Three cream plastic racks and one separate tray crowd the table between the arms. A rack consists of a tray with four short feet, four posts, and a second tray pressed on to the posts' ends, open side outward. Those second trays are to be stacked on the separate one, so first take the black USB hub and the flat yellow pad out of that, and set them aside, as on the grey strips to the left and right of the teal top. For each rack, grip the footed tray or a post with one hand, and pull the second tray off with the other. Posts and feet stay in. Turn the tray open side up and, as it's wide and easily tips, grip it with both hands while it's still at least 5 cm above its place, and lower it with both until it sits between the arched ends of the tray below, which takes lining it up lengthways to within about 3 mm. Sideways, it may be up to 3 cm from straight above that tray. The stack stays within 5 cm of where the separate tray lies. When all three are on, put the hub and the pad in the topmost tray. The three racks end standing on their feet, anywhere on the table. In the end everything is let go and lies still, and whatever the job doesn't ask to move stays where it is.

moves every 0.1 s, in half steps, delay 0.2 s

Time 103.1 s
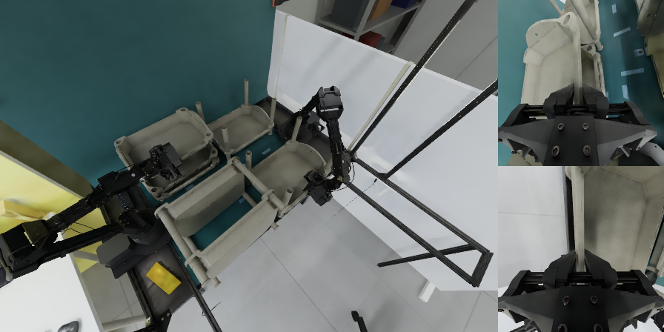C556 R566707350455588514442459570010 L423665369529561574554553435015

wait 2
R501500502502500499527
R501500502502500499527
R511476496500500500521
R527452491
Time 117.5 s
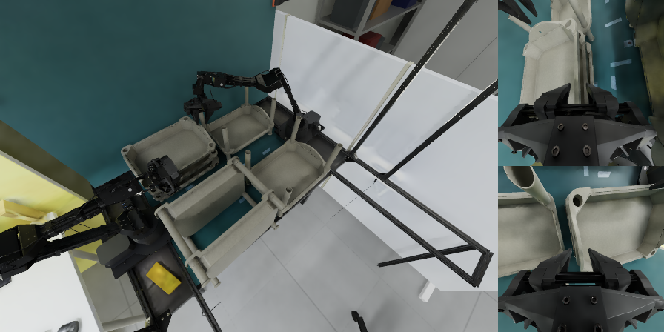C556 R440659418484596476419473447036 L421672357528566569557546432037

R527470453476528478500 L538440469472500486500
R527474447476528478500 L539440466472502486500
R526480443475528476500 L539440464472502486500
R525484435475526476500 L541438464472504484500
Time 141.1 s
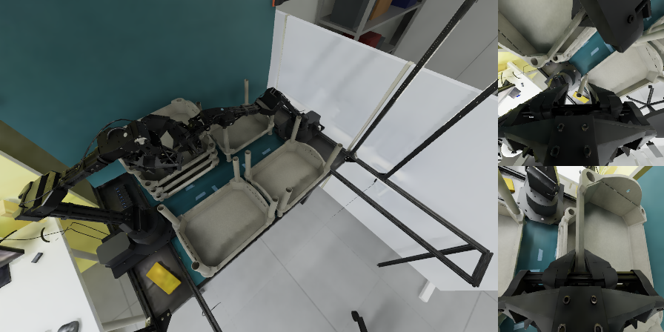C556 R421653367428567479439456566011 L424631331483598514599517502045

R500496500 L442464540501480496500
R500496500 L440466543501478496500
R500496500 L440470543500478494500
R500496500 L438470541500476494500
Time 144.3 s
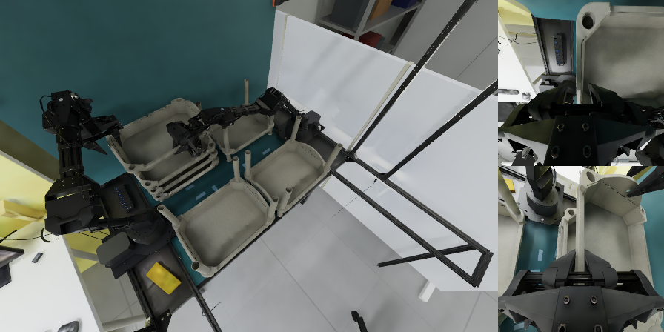C556 R421652367428566479439456566011 L370638358499600500574501567047

L499500504
L499500504
hold
hold
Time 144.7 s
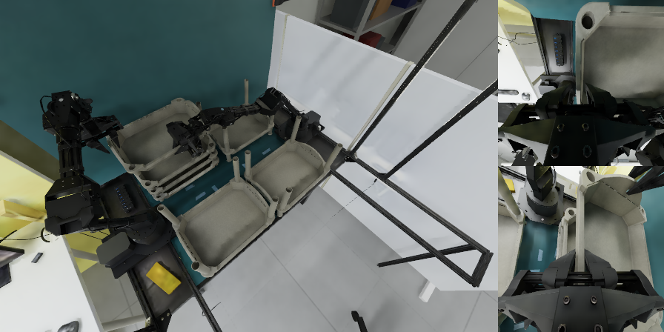C556 R421652367428566479439456566011 L370638358499600500574500567033

L499500503500500500467
L499500503500500500467
L500500500500500500481
L498500501501500502489
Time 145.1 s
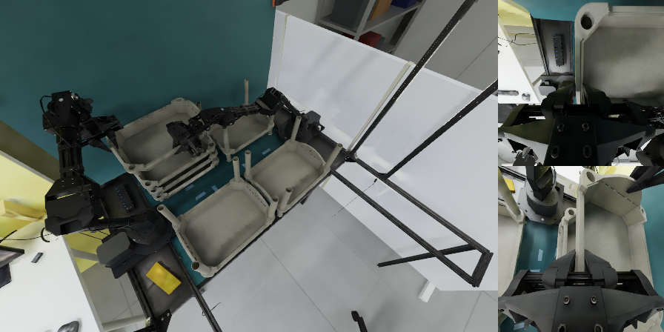C556 R421652367428566479439456566011 L370638359500600500574500567016

L498500501498500501489
L498500501498500501489
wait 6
R499506498498500507490 L499494498497498505490
R497510497493500511490 L501488497493498511490
R499520496493498511490 L501504497495498510490
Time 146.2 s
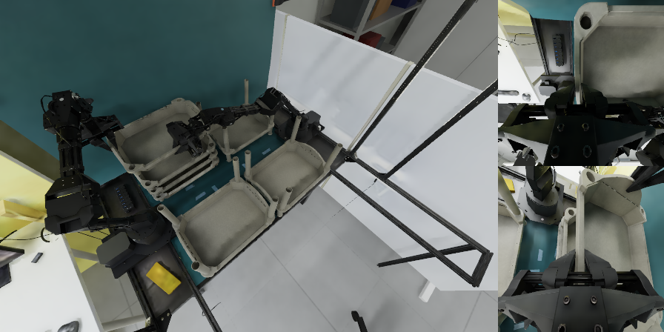C556 R421652367428566479440455566011 L370638359499600500575501566013

R502530499496500506490 L502520499497498505490
R503534503 L503530501
R507530502 L504530501
R509524503 L507528502
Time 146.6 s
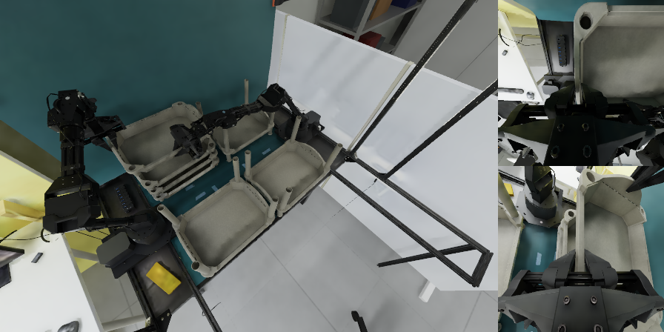C556 R420656367425562477442455567011 L370639359494600497575506566013

R511522507501498497490 L508524504
R508522504504500494490 L502536499504498494490
R506526500508500491490 L498544494508498491490
R503522497506500494490 L495538491506498492490
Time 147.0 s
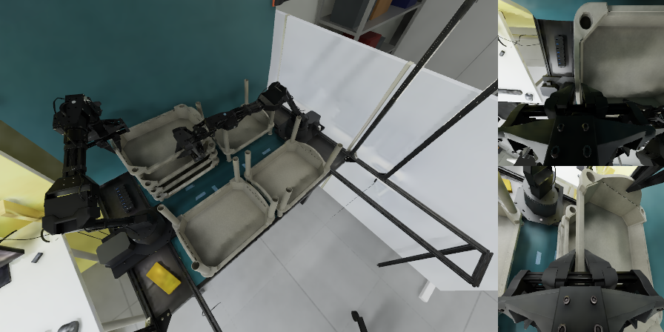C556 R421660368425562477442455567011 L371643360495600497575506566013

R498526494504500494490 L493534492
R496530495 L494534494501498497490
R496534493 L494534494
R496526493 L494526494
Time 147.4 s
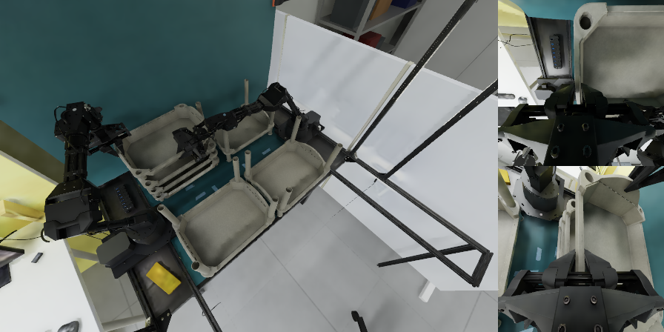C556 R422662368427565479440455566011 L371648359498600501575501567013

R496526493 L496522493
R496530495 L496524495
R498532494 L496528495
R498534492 L497528497497500497490
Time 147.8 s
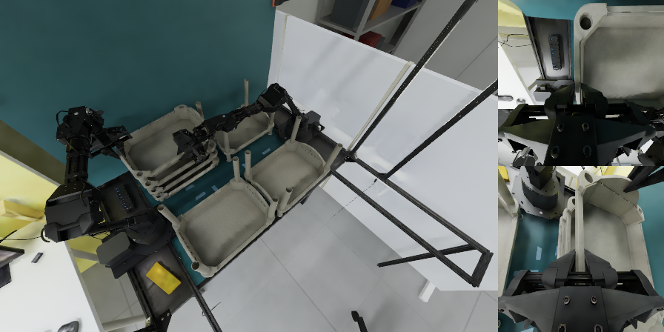C556 R422664368428566479440455566011 L371652359499600502574500567013

R498532494 L497524497
R498528494 L497518497
R498522494 L498514494
R498520494 L498512494
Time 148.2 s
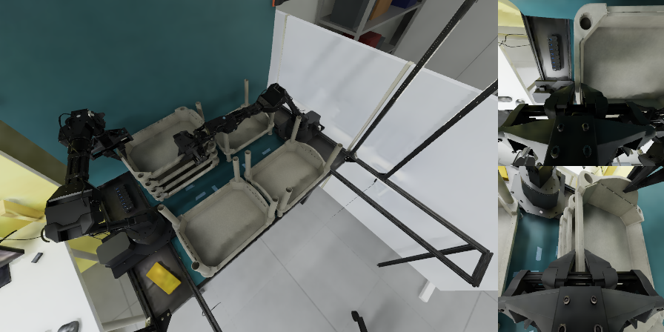C556 R422666368428566479440455567011 L371654359499600502575500567013

R498520494 L499512496
R498518494 L498512494
R498518494 L499510496
R499518496 L499508496
R501512496 L501504496
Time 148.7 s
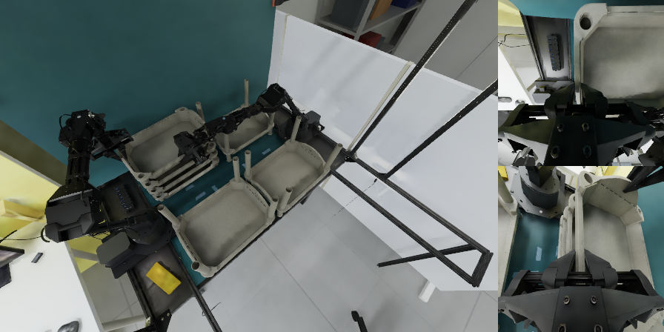C556 R421667368428566479440455567011 L370655359499600502575499567013

R501512496 L499504496
R501510497 L501504497
R501508497 L499504498
R501506497 L501504497
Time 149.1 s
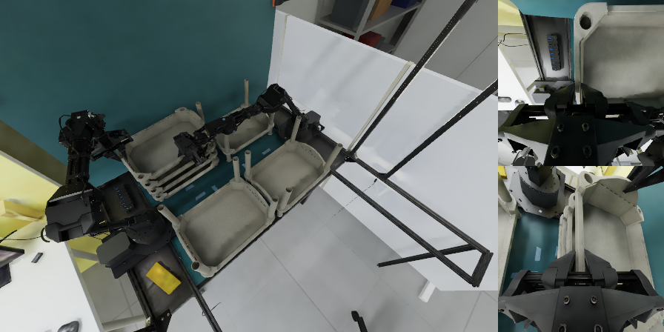C556 R421668368427565480440454566011 L370655359500600502574499567013

R503508497 L501504497
R503508497
R501504497
R501504497
R501504497
R501504497
R501504497
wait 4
R502504499
R501502497499500498527 L500500500500500500525
R501502497499500498527 L500500500500500500525
R519486506499500498520 L501476502500500500520
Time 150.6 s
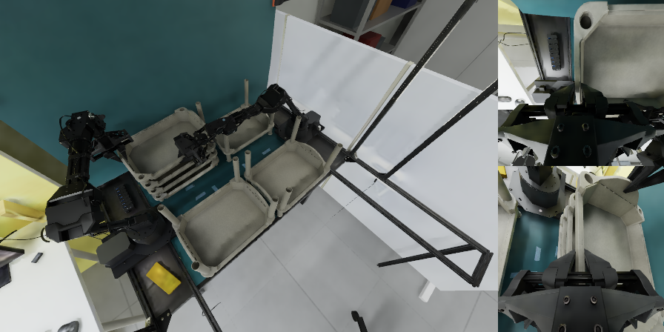C556 R421668368427566479440454565013 L370656358500600501574500567015

R531470524 L503452503
R551442534 L499426504
R565420531496504499500 L497410503506500500500
R569414526 L480424490509500501500
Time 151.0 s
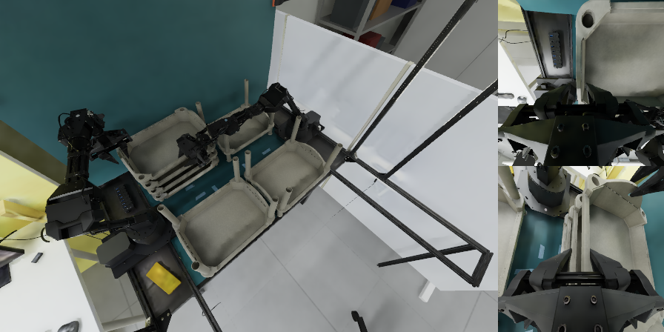C556 R425667366428566478438454563036 L370653358500600498574501567036

R564424523 L465446478509502501500
R549444522 L465462478509500501500
R540456531499506496500 L460482475509500501508
R536464541499506496500 L453498471507500502508
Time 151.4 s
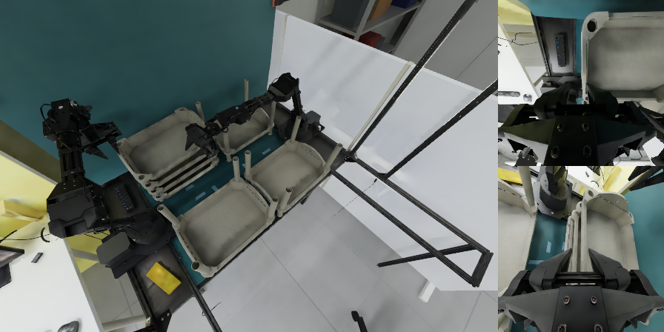C556 R436654367428565476438454563036 L366643355500600499575501566036

R536466545499506498500 L448520469504500501511
R536472547499506498500 L450536468504498501508
R534476546499506496500 L456550476504500501510
R532480546499506496500 L462556481504500501507
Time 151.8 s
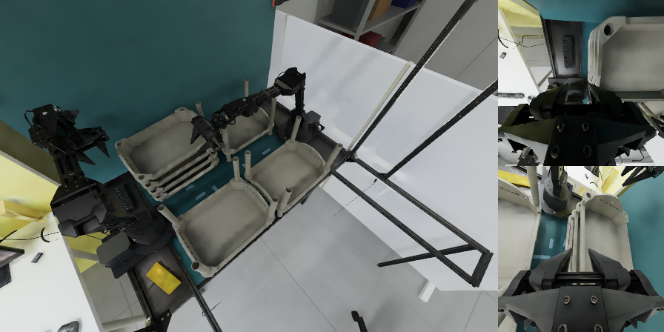C556 R443647370428565476438454564036 L357645350500600500575500566048

R530486545501506496500 L468560487503502501509
R530488545 L469562489503502501506
R528488546 L472566492503502501509
R526490546 L472568492503500501507
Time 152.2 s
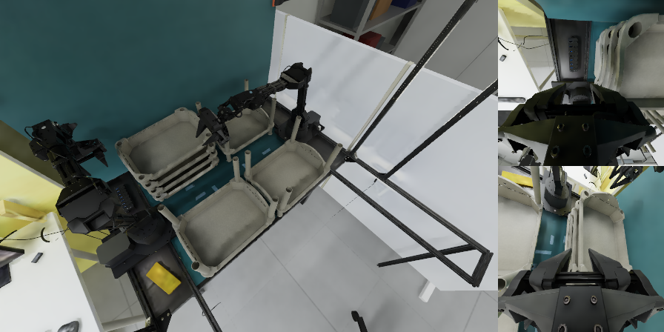C556 R449642375428565476438455564036 L350657345500600500576500565061

R526492546 L475570495503502501509
R524492549501506497500 L478572497502502499506
R524496549501506497500 L484572501503502501505
R524496549501506497500 L486572502
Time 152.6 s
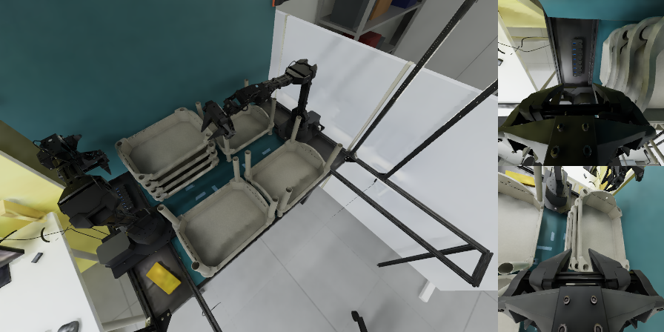C556 R454639379428565476438455564036 L345669343501600500576500565070

R524496549501506496500 L489572506
R523496549501506496500 L490574508503502501500
R523498551503506495500 L492574509
R523500551503508495500 L494574508501502504500
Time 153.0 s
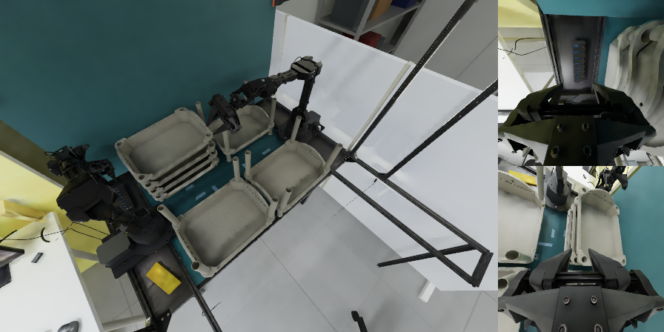C556 R460636383428564476438454564036 L343683343501600500577500564073

R522502548503508495500 L496570508
R519506544503508495500 L498560507
R513508540503506495500 L499546509503502503500
R506512532503506495500 L501526508
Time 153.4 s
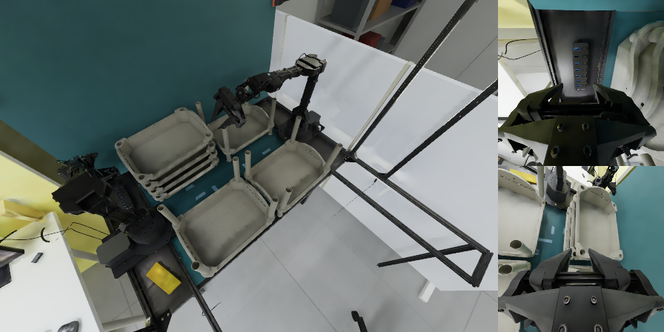C556 R464633388427564476438454564036 L342696342500600499578501563073

R499516528503506495500 L501522510
R495518523503506495500 L501520510
R495520523503506495500 L503520510
R494520521503508495500 L503516510
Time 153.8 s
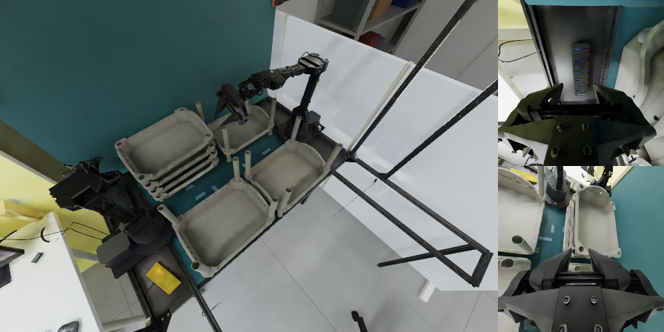C556 R466631390427564476438454564036 L342702342499600499578502563073

R494520521503506495500 L501514510
R495516516501506496500 L501514510
R495510510 L501514510
R497506503 L502512508
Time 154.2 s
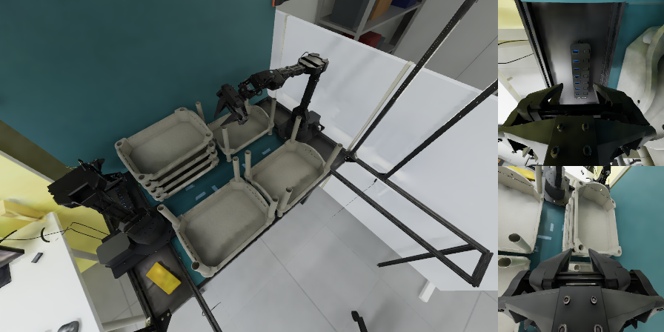C556 R466633392427565478439454564036 L342706343499600499578502562073

R500504500 L501506510
L502500508
R499504498 L502498508
L502496508
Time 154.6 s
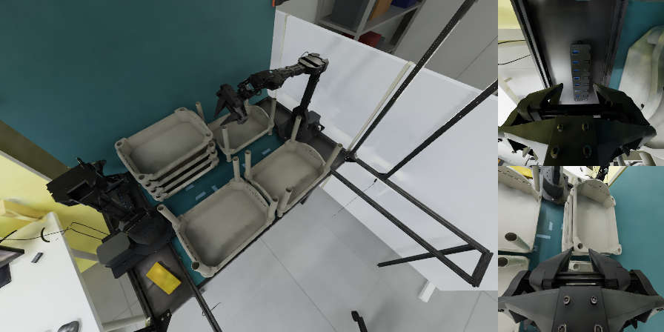C556 R466633393428566479439454565036 L342708343499600499578502562073

L501496510
L501496510
L501494508
L500496506
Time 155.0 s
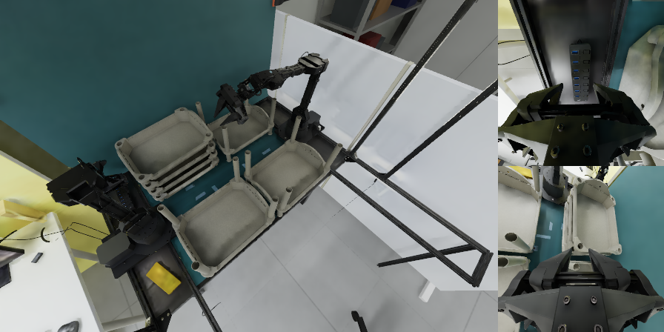C556 R466633393428566479440455565036 L342708343499600499578502562073

L499496504
L499496503
hold
hold
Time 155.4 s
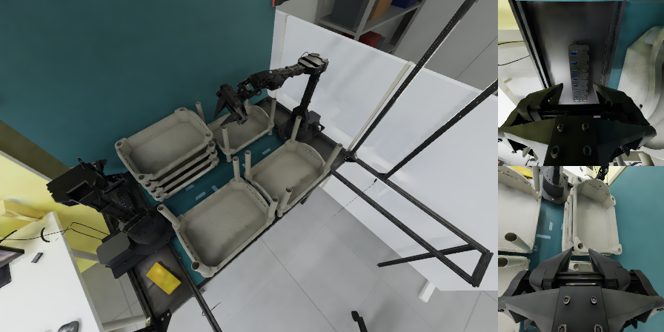C556 R466634393428566479439455565036 L342708343499600499578501562073

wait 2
L500514500
L499526503
L502526499
L506530498
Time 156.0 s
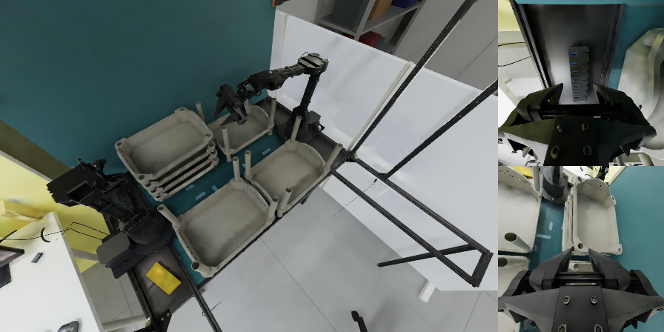C556 R466634393428566479439455565036 L342709344498600501578502562073

L508530498
L508530498
L507522496
L507520496499498496500
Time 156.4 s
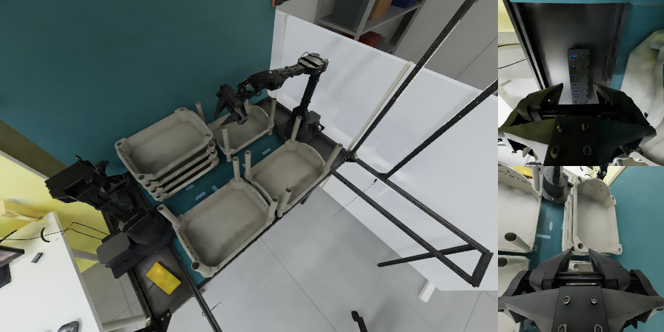C556 R466634393428566479439455565036 L342713344497600501578502562073

L507522496
L507524496
L506524494
L506518494
